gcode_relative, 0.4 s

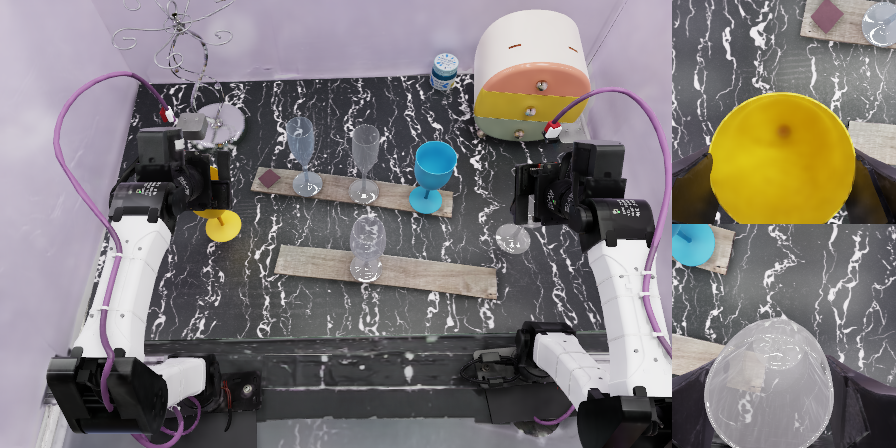R 238 -316 209, 69 2 -72, 1 -100 -1, 68. L 321 270 212, 69 -9 -72, -12 -99 1, 79. Camera -174 47 962, 47 -1 -88, -8 -100 -3

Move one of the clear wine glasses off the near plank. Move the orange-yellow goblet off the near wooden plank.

T1 G91 G1 X13.8 Y-39.0 Z-3.6 A-0.1 B-0.1 C-8.8 S56.6
T2 G91 G1 X18.6 Y40.8 Z-9.3 A-0.3 B0.5 C7.3 S67.7
